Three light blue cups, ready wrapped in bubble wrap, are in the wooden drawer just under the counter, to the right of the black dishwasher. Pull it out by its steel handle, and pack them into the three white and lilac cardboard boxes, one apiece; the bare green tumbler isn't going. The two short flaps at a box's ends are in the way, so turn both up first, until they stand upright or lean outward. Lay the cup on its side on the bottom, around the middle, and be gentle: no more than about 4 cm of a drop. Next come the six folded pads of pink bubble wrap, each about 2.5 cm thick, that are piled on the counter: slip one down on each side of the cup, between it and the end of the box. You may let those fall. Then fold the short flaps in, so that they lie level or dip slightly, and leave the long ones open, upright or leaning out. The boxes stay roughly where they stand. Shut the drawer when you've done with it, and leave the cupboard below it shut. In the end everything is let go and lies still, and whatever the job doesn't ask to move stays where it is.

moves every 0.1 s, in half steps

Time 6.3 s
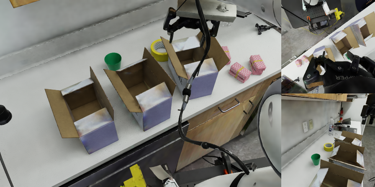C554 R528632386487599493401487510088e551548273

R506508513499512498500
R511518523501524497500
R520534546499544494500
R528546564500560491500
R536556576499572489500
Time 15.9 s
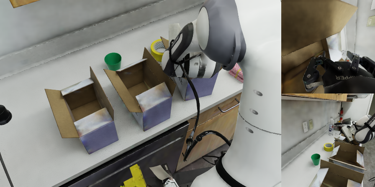C554 R544687449499573568499432573088e548568329

R494460525
R493442528
R492432526496496500500
R490428531488496499500
R492428535481498498500
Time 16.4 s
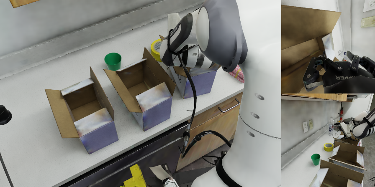C554 R543678454499573568499432573088e546566327

R488440545472498498500
R482454555466498498500
R481476562464498499500
R485496567464500499500
R494508554473502499500
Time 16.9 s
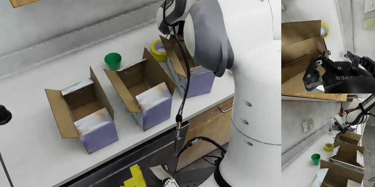C554 R539670462498585553497447584088e542565325

R501518539484502499500
R505520524490502498500
R506518513493502499500
R503512507495502498500
R504506505
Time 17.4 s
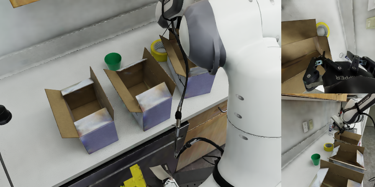C554 R539672466498587550498450587088e541569329

R504502505
R504502503
hold
hold
hold
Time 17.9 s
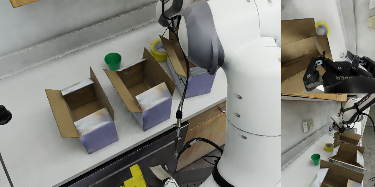C554 R540672467499587549498451587088e541569329

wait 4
R502476481
R502454463
R514428418501496502500
R526410373500494504500
R547428325500488509460
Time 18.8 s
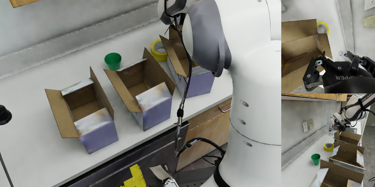C554 R541666463500587550498450587088e541565325

R563450293501480511460
R573472277503476512460
R574482274507474510460
R573486277509474509460
R570486280511474508468
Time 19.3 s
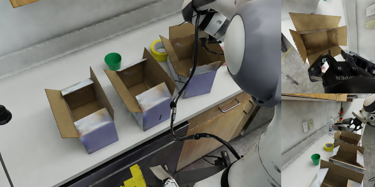C554 R557660429486586549491450586045e551551297

R571492287511474510477
R574498288512474512486
R581518302513472514495
R586538317514468515500
R592570354515468517500
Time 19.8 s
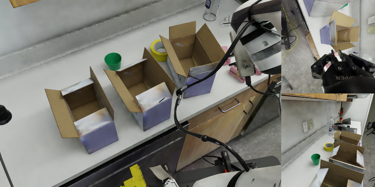C554 R575664396472583549482445582026e558548276

R596596390515468517500
R597624438514468515500
R600646477512470512500
R607664511510470506500
R617682533505470502500
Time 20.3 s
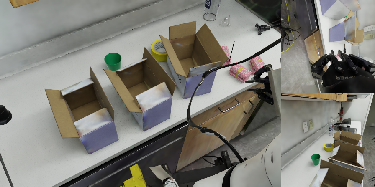C554 R591682384451570551478433571026e564552293

R620698538502470499500
R623718530498470501500
R611732525498472505500
R601728530502472508500
R561714549504478509500
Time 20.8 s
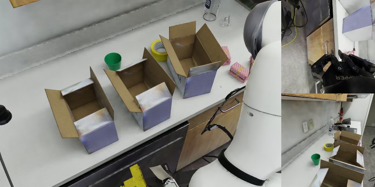C554 R609715389441569542469432567026e572578335

R524700564508482507500
R488658568509488505500
R468620564507492501500
R478568548506498499500
R498532532507502497500
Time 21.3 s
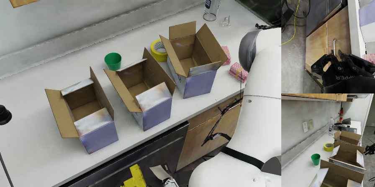C554 R605740397434565537467430563026e579602347

R515510517507504497500
R520502510506506495500
R519502507507506497500
R515504504505506497500
R514504502505506496500
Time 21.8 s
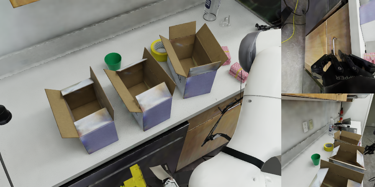C554 R606740399435565539467430563026e580603347

R507506501
R501504502
R496502500
R493500499
R495498498
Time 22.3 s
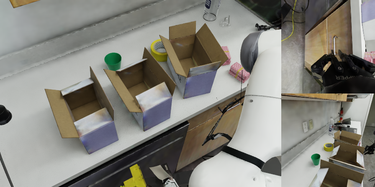C554 R607741399436566540467429562026e581603347

R496496497
R498496496
R498494496
R499494498
R499494498
R500494500
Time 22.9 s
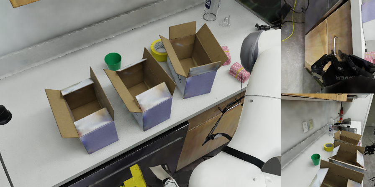C554 R607741399436566540467429562026e581602346

hold
hold
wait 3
R479518508
R458534518
R446546526
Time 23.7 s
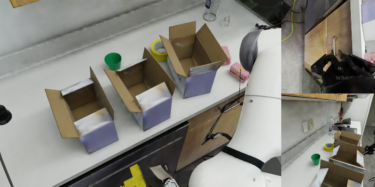C554 R604742400437565541467429562026e580602347

R445554528
R453556527
R463556524
R480544518
R495534513
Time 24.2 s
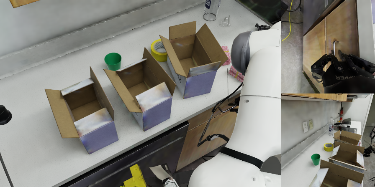C554 R595748403436566540467430563026e576605349

R506524513
R510518513
R510518513501498502474
R510518511501498502474
R509516509501500502477
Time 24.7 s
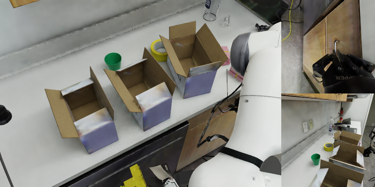C554 R595749404437566540466430563011e576606349

R505512506501500502487
R503506507501500502491
R503506507501500502491
R503506507501500502491
R503506507
R503506507
R503506507
R503506507
R519506480
R533506453
R554506414
R574506376
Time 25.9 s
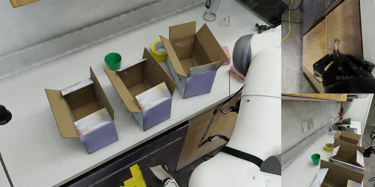C554 R597750401435564541467428561009e579607349

R592506345
R601506326
R605506321496500495491
R603506325495502494491
R592506348495502494491
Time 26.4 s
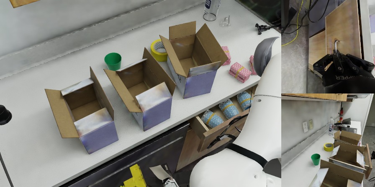C554 R610750375434563541468427560009e589606343

R579506369495502494491
R554506414495500494491
R536506450496500495491
R520506477496500495491
R514506491496500495491
